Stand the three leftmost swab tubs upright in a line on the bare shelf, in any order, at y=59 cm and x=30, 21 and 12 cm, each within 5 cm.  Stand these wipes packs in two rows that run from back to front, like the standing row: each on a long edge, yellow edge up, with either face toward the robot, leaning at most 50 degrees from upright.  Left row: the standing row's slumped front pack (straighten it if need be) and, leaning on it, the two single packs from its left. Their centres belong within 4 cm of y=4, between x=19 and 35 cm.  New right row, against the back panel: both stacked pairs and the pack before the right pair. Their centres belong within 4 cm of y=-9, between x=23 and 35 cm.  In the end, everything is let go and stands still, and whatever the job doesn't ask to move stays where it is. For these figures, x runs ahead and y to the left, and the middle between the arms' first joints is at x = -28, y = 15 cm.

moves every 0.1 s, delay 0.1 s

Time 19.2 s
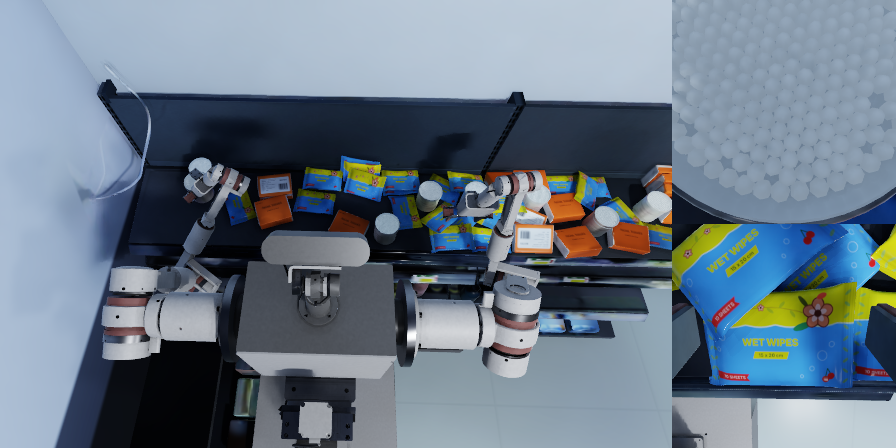C562 R596771398501597525600500498079e616772352 L387780429456582536563500578072e389780356

L493526495
L498517497
L500508499
L500502499
hold
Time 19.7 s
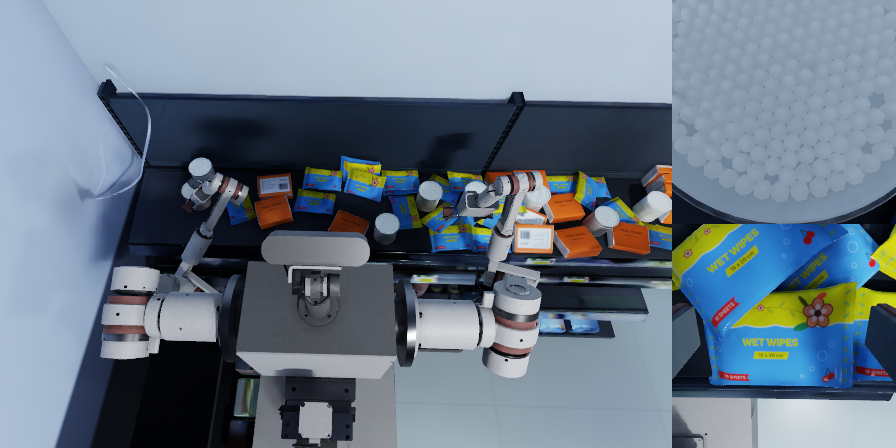C562 R596771398501597525600500498079e616772352 L384789428454582535560499580072e387784349

hold
L500501500500500500514
L500501500500500500506
L501501500499500500505
hold
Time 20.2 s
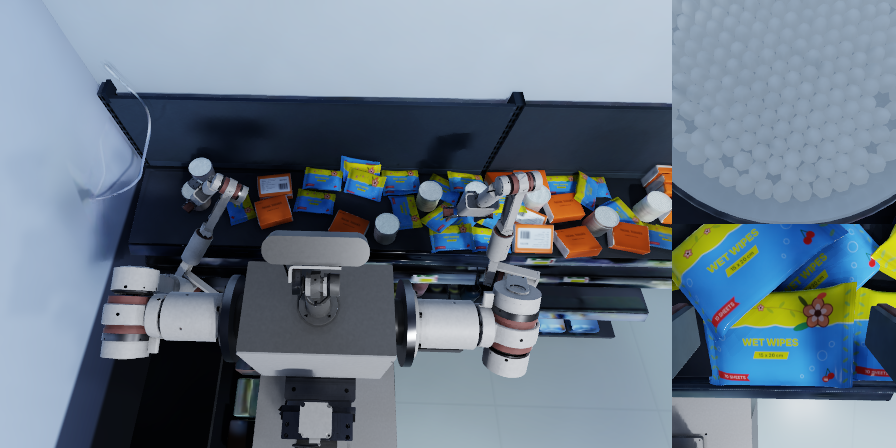C562 R596771398501597525600500498079e616772352 L384789428454582534560500580076e387784349

hold
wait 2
L504493497499500498500
L508485494498500496500
L511478493497500495500
L514475493496500494500
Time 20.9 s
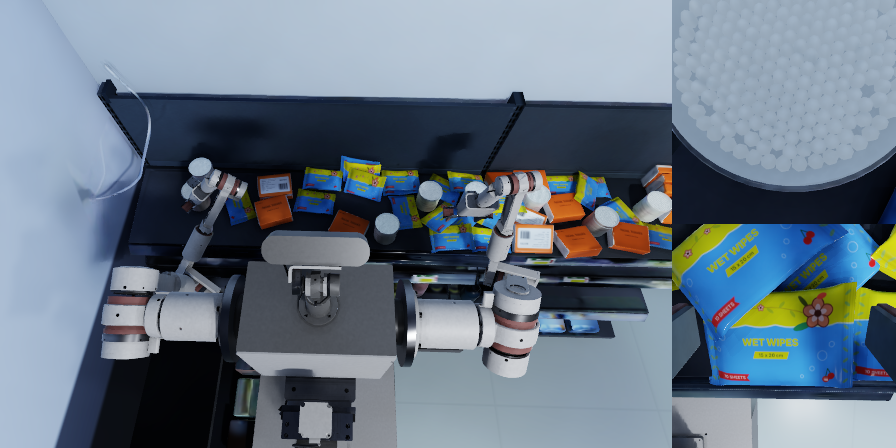C562 R596771398501597525600500498079e616772352 L385785426457584531559501580077e389782353

L511466496497500494500
L508459497497500494500
L505465499498500495500e518478530
L503473501499500497500e516483522
L502486501
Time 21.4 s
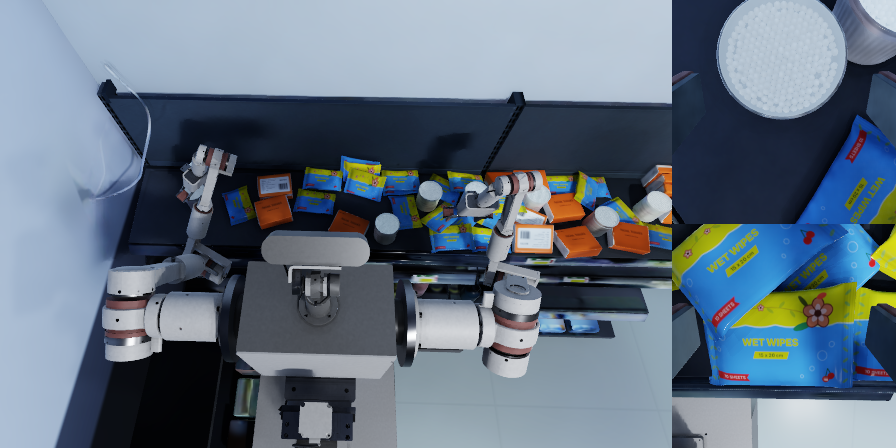C562 R596771398501597525600500498079e616772352 L390768423466590526560500580077e397772367

L501496502
hold
hold
L508500505500504500500
L516500510501509500500
L533501517503516501500
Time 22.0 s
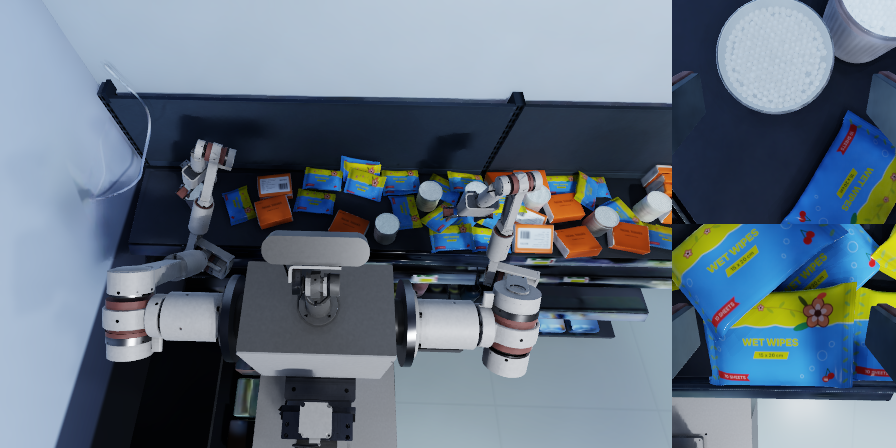C562 R596771398501597525600500498079e616772352 L392766424467591527563500578077e400770369

L547502524503522501500
L555502524503525501500
L558501523504525501500
L560501519503525501500
L561501516503525502500
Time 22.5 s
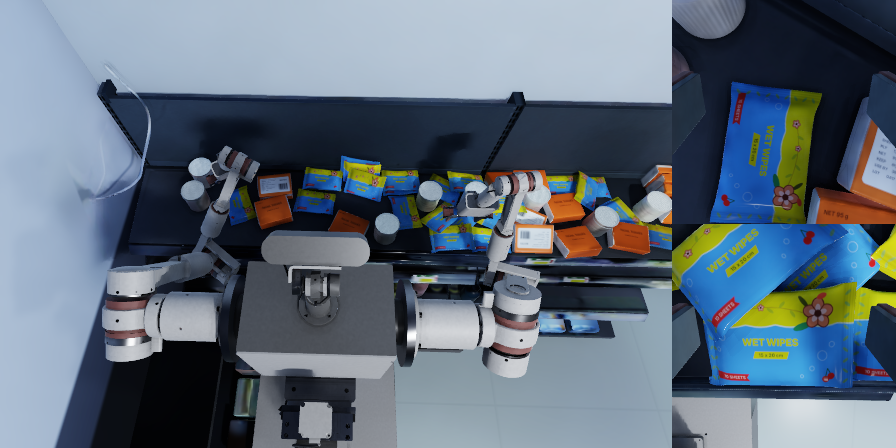C562 R596771398501597525600500498079e616772352 L420766436481588545590497544077e406771369

L562501513504524501500
L563501510503523501500
L563501506503523501500
L563500504503523501500
L563500499503524501500e502493508
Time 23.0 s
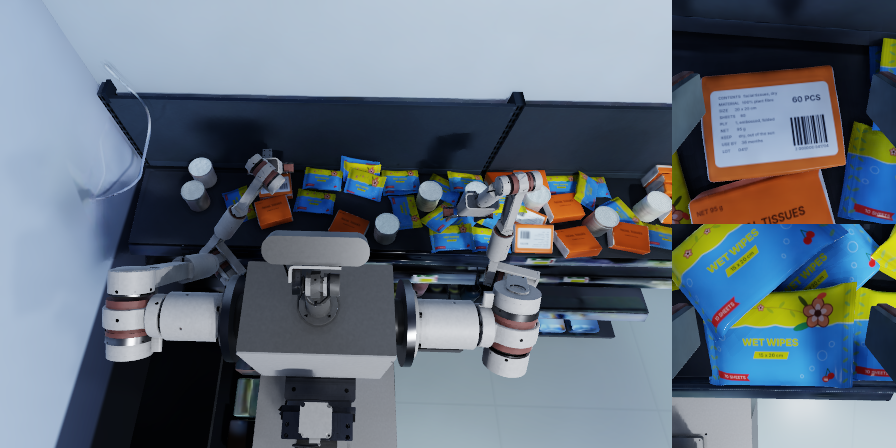C562 R596771398501597525600500498079e616772352 L454767441503584554600498498077e412770369

L563500495503525501500e499492509
L561500491502526501500
L561500486501526501500
L559500479501527500500
L558500474501528500500
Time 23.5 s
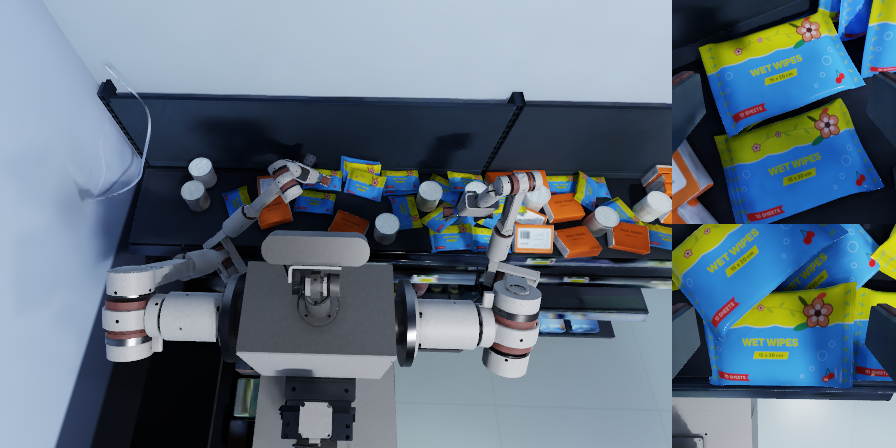C562 R596771398501597525600500498079e616772352 L489767435529582549587500450077e415767372

L554500469500528500500e503492508
L551499464500529500500e502490509
L546499459500530500500
L543500455500530500500
L537500454500530500500
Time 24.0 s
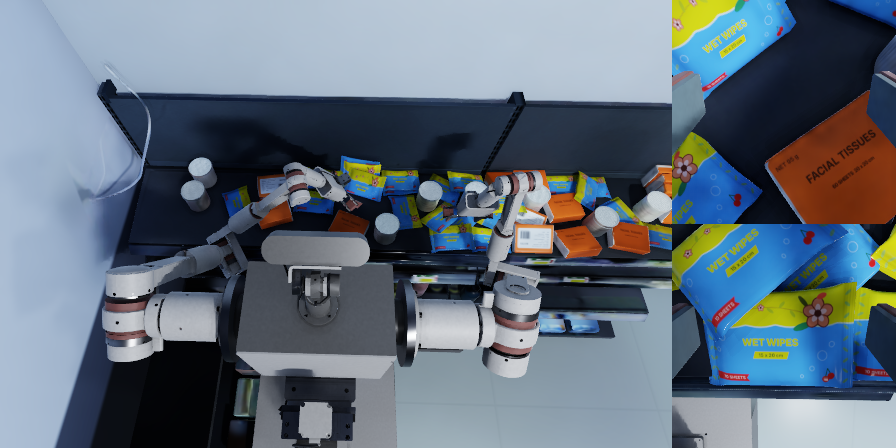C562 R596771398501597525600500498079e616772352 L517767414551582526545500411077e418763375

L532500452500529500500
L521499465500520500500
L511499478500513500500
L505500490500507500500e498497504
L501500498e496498503
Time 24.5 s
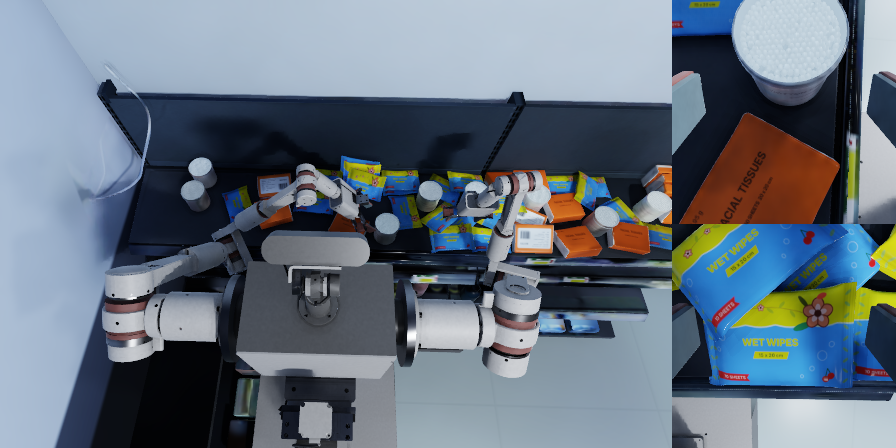C562 R596771398501597525600500498079e616772352 L529767395557582504506500400077e421761376

hold
hold
hold
L504507500
L508514501
L514523502500499500500
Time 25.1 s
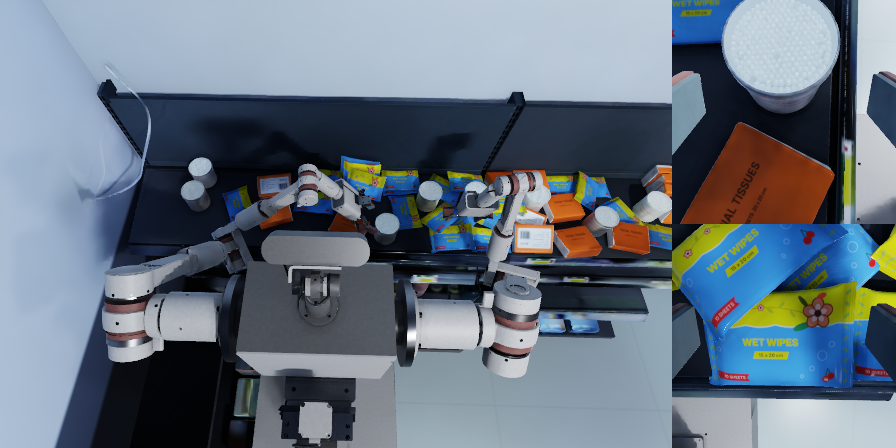C562 R596771398501597525600500498079e616772352 L531768394558582503505500400077e422760376

L518530502
L518530500
L518527500
L514522500
L511518500e509509488
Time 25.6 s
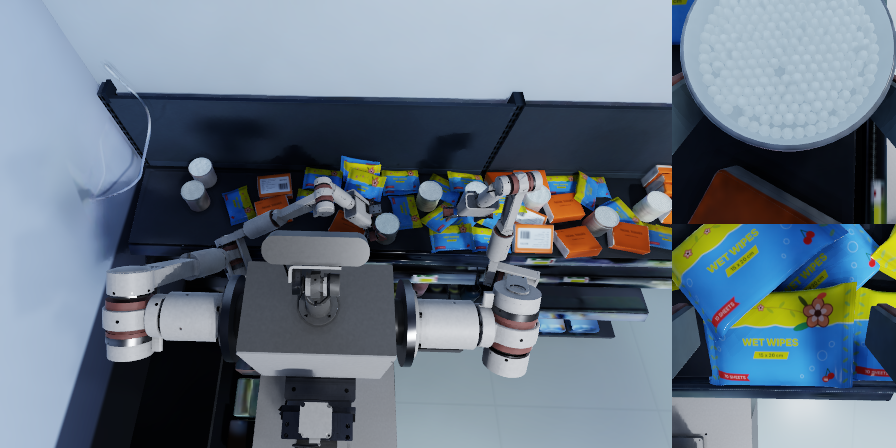C562 R596771398501597525600500498079e616772352 L540783396557582503506500400077e423765372

L510514501e510508488
L509512499
L504507500500500500480
L501502500500500500480
L500500500500500500485
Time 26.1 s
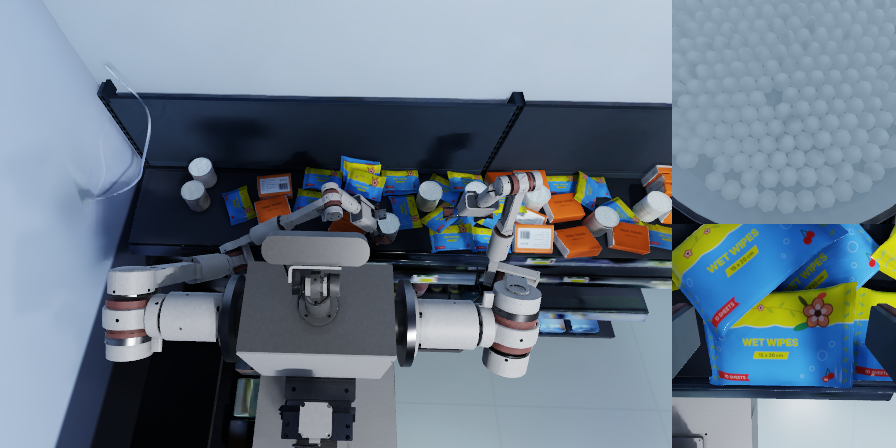C562 R596771398501597525600500498079e616772352 L544789396557582503506500400073e426767368

L500500500500500500485
L500500500500500500485
L500494500
L500489500
L500488500
L501487500
L501492500
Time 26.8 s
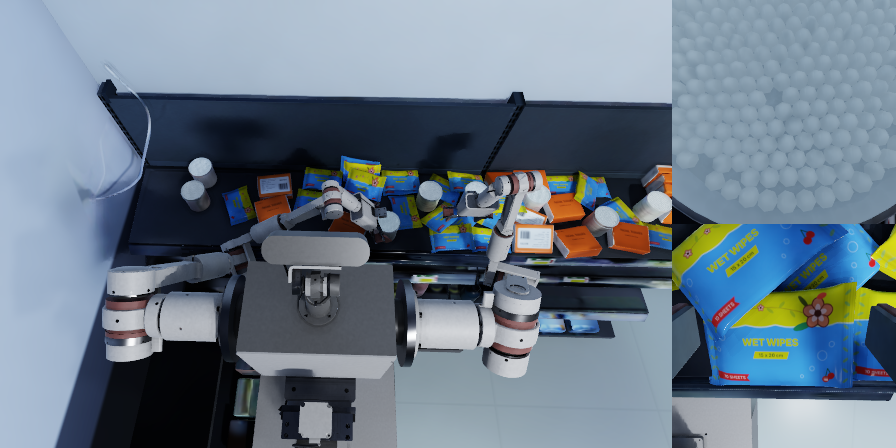C562 R596771398501597525600500498079e616772352 L543786396557582504506500400072e427766369

L500497500
hold
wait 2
L500491501
L499481502
L489473518500488499490
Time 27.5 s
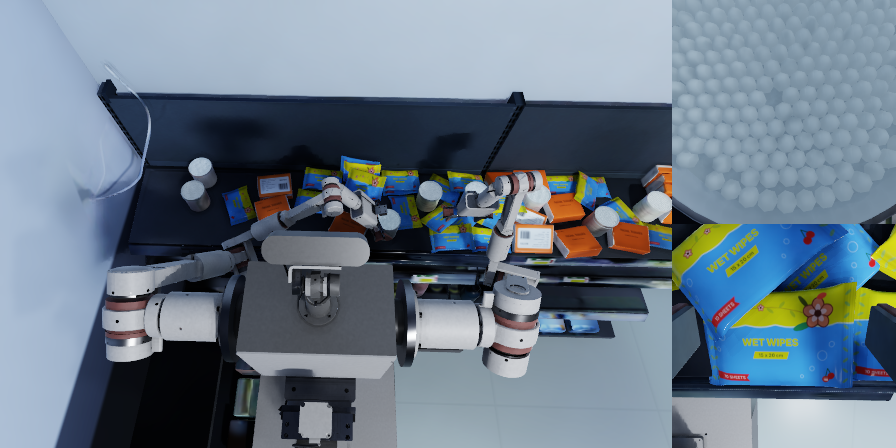C562 R596771398501597525600500498079e616772352 L543782396557582504506500400072e428764370

L479470534500477499490
L468483541501472500490
L459496546501468500490e486504502
L452500541500469500490e483506500
L447501538500470501490
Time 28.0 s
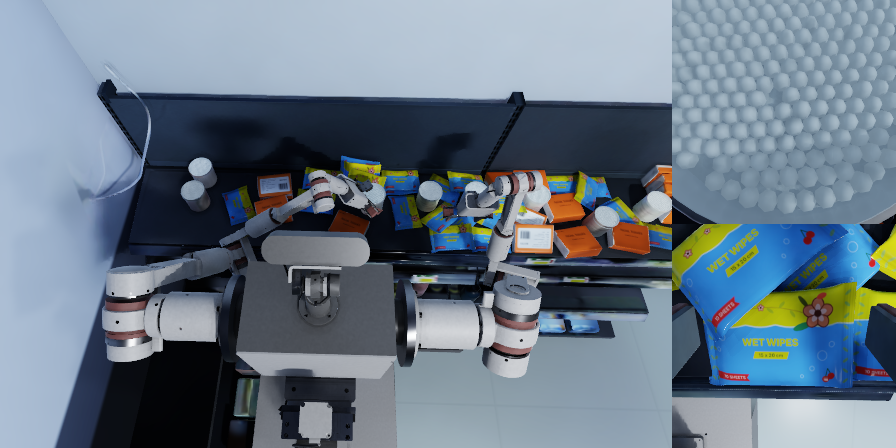C562 R596771398501597525600500498079e616772352 L528772416549582530553499415072e426764372

L445501532500470500490
L443500527500471500490
L440501521500472500490
L438501517500472500490
L438502512500472500490
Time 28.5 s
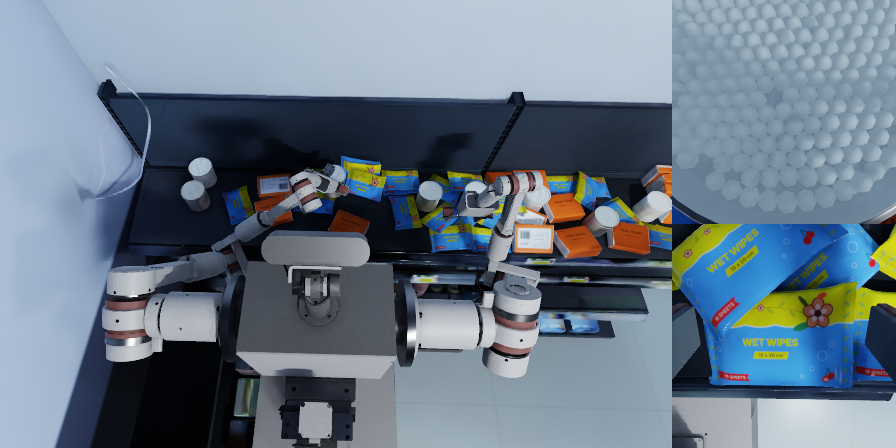C562 R596771398501597525600500498079e616772352 L497772433525582552591500458072e420768369

L437502507500473500490
L436502502500474500490
L436502498500474500490
L437503492500474500490
L437502489500474500490
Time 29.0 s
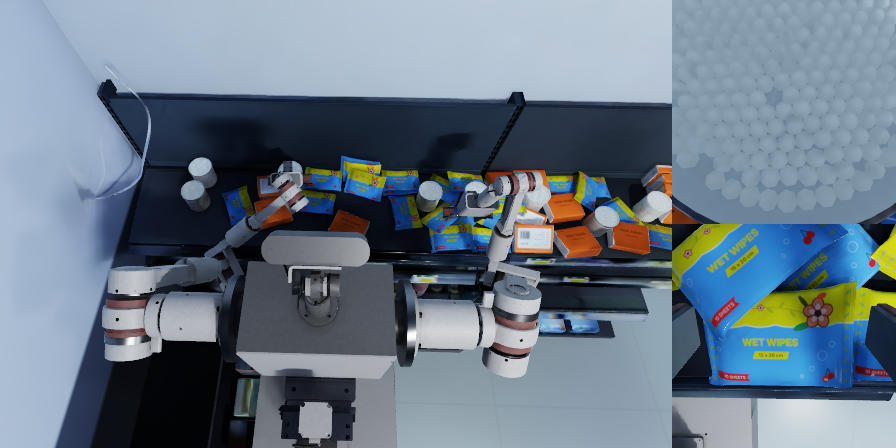C562 R596771398501597525600500498079e616772352 L461773436495582557600500509072e414772366

L438502484500474500490
L439503480500474500490
L442503476499474500490
L443502472500474500490
L444503469500474500490
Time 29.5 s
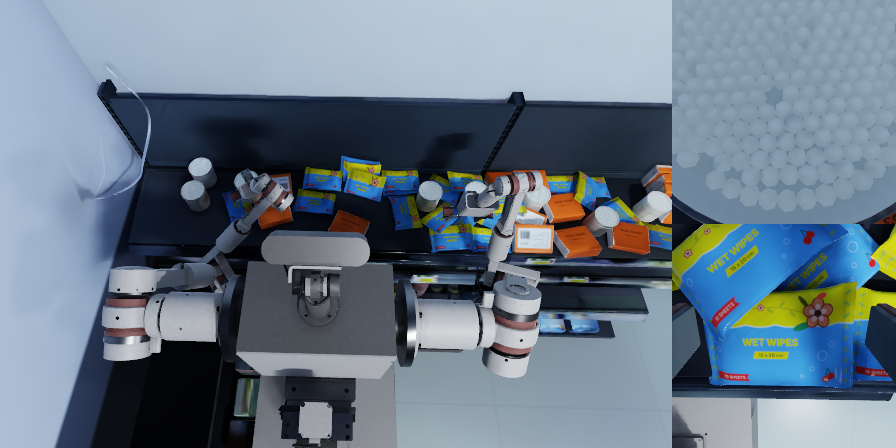C562 R596771398501597525600500498079e616772352 L427774426467582547582500557072e408777361

L445504466500473500490
L445506468500473500490
L444508470500473500490
L446510472500473500490
L448511475500474500490
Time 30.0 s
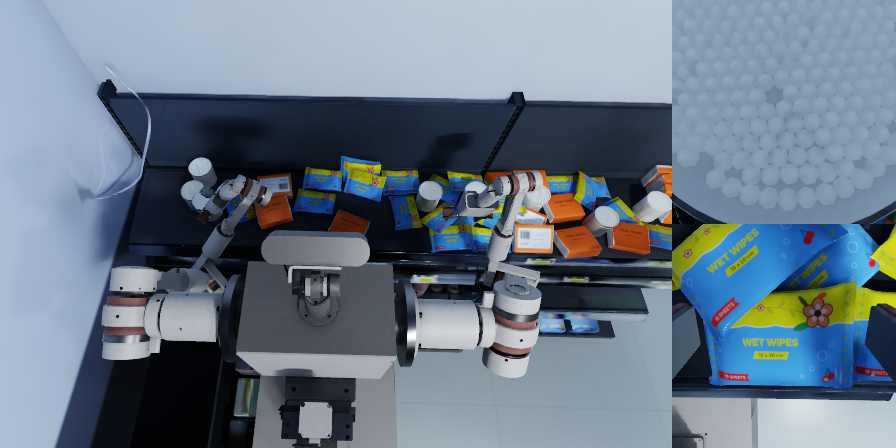C562 R596771398501597525600500498079e616772352 L396777410448582524542500591072e401781355

L466522484499484500490
L485532492499493500490
L494526494499497500490
L498517497e507508483
L500508499e507504491
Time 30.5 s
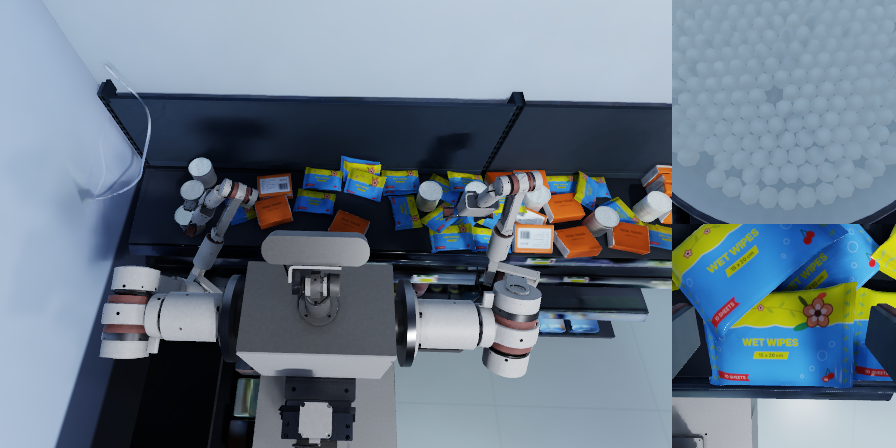C562 R596771398501597525600500498079e616772352 L382788404444582512521500598072e396786346

L502502499
hold
hold
L500501500500500500514
L500501500500500500506
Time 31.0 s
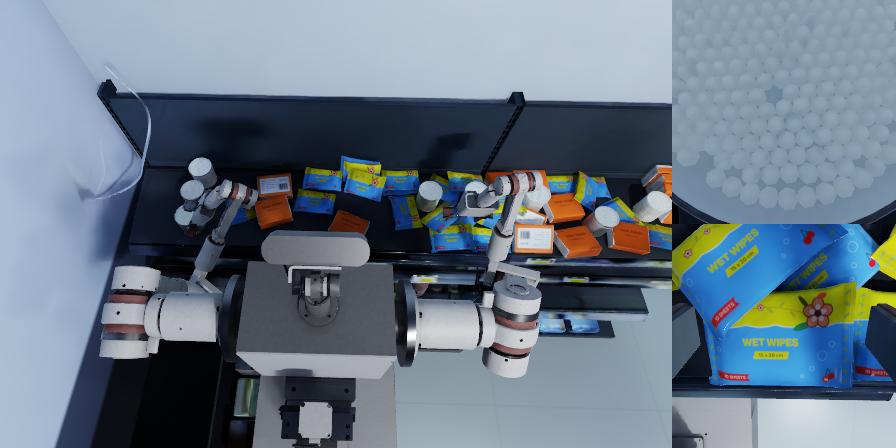C562 R596771398501597525600500498079e616772352 L382789404444582512520499598073e397787344

L500501499500500500505
hold
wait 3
L505493499499500498500
L510485498499500495500
L514478499500500494500
